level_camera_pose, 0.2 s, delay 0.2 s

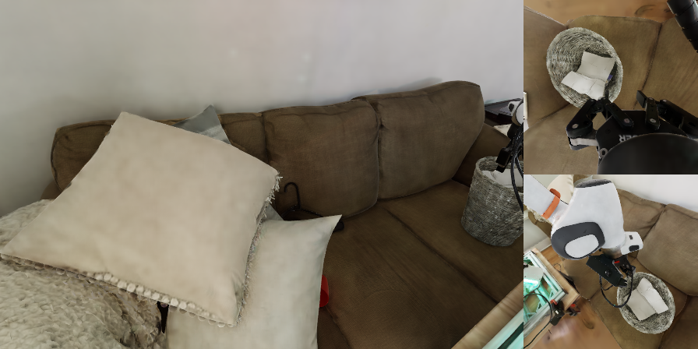R 856 491 842, 20 97 11, -83 23 -50, 65. Camera 853, 3 57 82, 100 -6 0
R714623460520597511417523450065

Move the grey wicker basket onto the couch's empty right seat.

R713623459517598510416519449065
